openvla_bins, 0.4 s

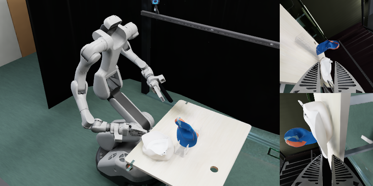R 32 280 1861, 99 15 4, -14 67 73, 28. L 160 37 1971, 29 63 -73, -47 -57 -68, 45. Base. Camera 1321, 0 -83 -56

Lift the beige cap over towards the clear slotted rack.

145 130 131 128 128 128 58 128 128 128 128 128 128 96 128 128 128
